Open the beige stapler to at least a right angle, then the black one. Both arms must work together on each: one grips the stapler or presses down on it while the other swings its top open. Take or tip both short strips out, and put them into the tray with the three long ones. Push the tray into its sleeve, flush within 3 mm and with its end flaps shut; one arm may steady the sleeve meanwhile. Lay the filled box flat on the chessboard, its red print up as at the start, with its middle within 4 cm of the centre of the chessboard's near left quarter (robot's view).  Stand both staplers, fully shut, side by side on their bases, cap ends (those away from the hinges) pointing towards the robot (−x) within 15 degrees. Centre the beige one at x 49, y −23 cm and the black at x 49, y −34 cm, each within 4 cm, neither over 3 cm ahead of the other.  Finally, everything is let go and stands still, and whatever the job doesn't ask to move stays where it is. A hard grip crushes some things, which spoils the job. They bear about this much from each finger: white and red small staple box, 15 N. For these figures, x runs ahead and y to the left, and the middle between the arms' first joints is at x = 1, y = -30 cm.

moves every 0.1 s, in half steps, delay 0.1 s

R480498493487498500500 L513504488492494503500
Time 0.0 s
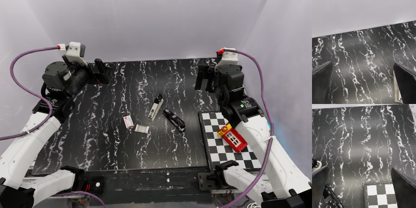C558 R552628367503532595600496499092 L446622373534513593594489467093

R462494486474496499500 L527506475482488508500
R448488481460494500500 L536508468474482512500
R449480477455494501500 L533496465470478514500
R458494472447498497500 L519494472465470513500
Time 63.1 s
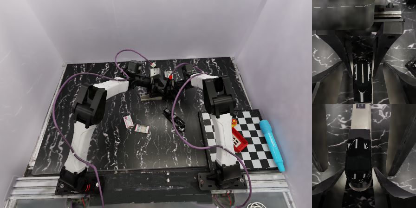C558 R505698391408538495493496600036 L508689394594535498498499400062

L494514500
L494510500
L496504502
L485480503
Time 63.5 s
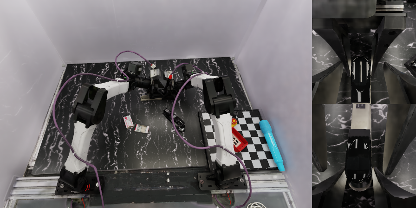C558 R505698391408538495493496600036 L508691393594535498499497400062

L470458501
L450440499
L433420495
L423402489507504498500
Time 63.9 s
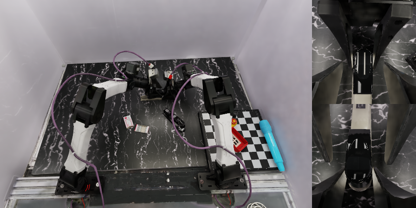C558 R505698391408538495493496600036 L502692395593537500503493400062

L422386483510508495500
L435394478511510494500
R500490500 L437406475508512494500
R500480500 L441422470505512494500
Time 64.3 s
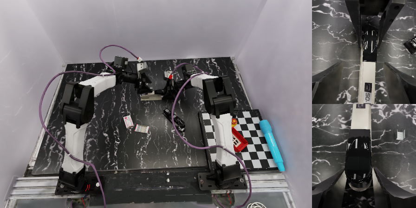C558 R505698391408538495493496600036 L489682397593537504506496400062

R500474500 L448430466502514494500
R500472500 L458430469505514494500
R500460500 L479430472507514492500
R500450500 L497430476509512492500
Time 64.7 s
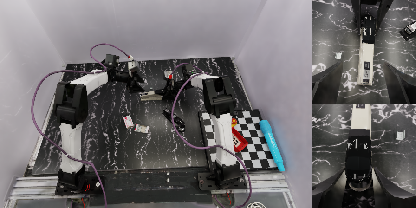C558 R505698391408538495493496600036 L480681395592538502506492400062

R500444500 L509428481511512491500
R499444502 L510424485513510490500
R499438504 L512424486513510490500
R496432507507500504490 L512424486513510490500
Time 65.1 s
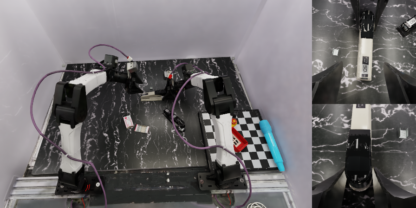C558 R506698390408540494493500600036 L480681394592538501505491400062

R497428510509500505490 L512430489512510492500
R495422512509500505490 L509450492511508494500
R494416513510500506490 L507480495503504497500
R493416515513500506490 L505510494
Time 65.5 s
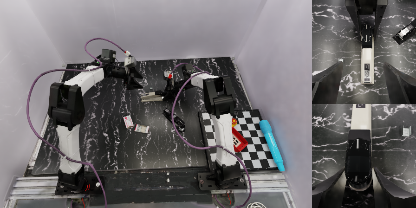C558 R506698389409541493494502600036 L481669394594534500500500400062

R491416516515498507490 L504524495493500502500
R490416521516498509490 L501524498495500503500
R490416521516498509490 L500522500
R489418522518498510490 L497522500
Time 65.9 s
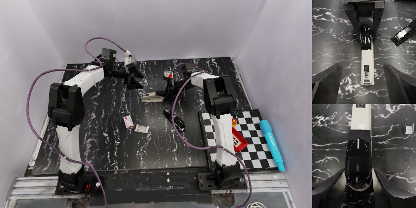C558 R507698388410542493494505600036 L482670393594534499499499400062

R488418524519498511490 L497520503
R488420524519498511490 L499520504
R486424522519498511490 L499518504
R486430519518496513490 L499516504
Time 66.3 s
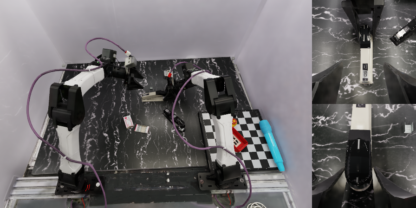C558 R507695389410544494495503600036 L482671393594534499499497400062

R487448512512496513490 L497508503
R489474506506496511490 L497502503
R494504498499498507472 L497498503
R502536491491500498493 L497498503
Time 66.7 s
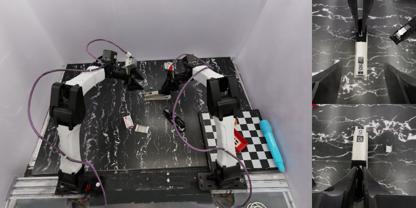C558 R505683392407537496493492599000 L482672393594534498499497400062

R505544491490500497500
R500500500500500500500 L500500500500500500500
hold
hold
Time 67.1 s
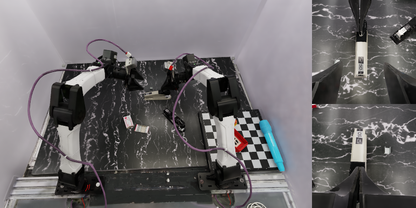C558 R505683392407537496493492599000 L481672393594534498499497400062

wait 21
R500488500
R502476501
R523476498498500499534
R540476500497502497534
R545476499497502497529
R550484501498502499535
R544490498498500499532
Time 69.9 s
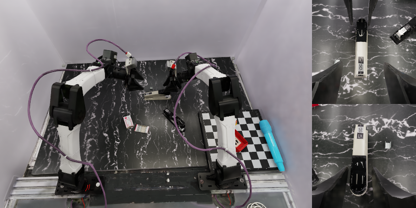C558 R510681392408538497495495600042 L481672393594534498499497400062

R532494496500498500524
R525494495
R522500495
R521502497497498500500
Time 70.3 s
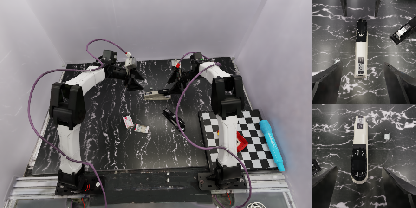C558 R514681392408539497495496600066 L481672393594534498499497400062

R523502498
R523504501
R517510499
R513512498
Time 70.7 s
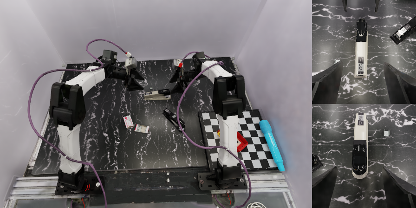C558 R517680392408539497495495600066 L481672393594534498499497400062

R507514498
R504514498
R503514500
R503514500
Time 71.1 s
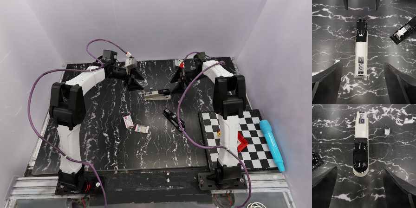C558 R517680392408539497494495600066 L481672393594534498499497400062

R503512500
R503508500
hold
hold
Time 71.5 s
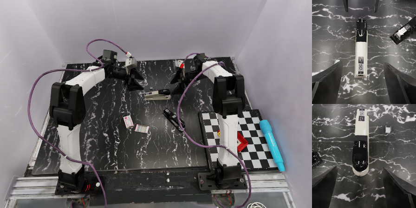C558 R518682392408539496494496600066 L481672393594534498499497400062

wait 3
R484524500
R474546499
R473550498
R473560495
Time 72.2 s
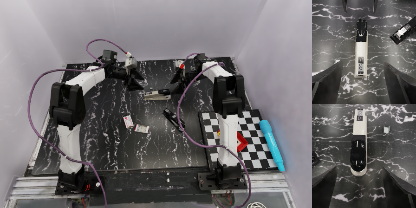C558 R517684392408538497495495600066 L481672393594534498499497400062

R471558496
R473558495
R477550496
R483546496
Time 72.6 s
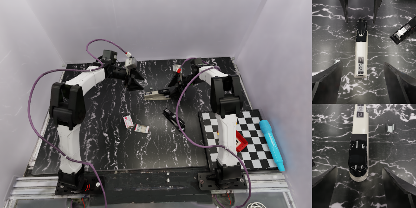C558 R514690392407538496494495600066 L481672393594534498499497400062

R487540497
R488540495
R488540492
R489536491494502498500
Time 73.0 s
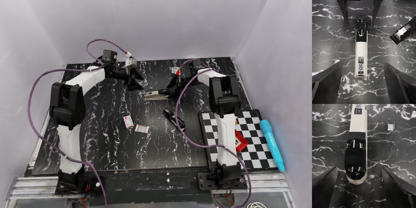C558 R513693393407537497495494600066 L481672393594534498499497400062

R489534491494502498500
R492534491495502496500
R492536491
R494532489495500496500
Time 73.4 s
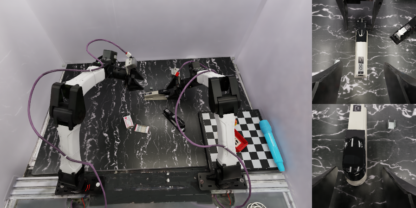C558 R513695393407537498495494600066 L481672393594534498499497400062

R494528489495500496500
R494524489495500496500
R494520489
R494520489
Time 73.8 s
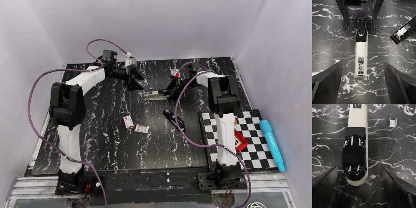C558 R513697393407537497495495600066 L481672393594534498499497400062

R492520491
R494518492
R497514495
R501510498
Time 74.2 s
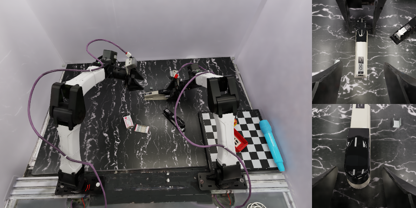C558 R511698391407537496494496600066 L481672393594534498499497400062

R504508501
R505504504
R505502504
R503502503
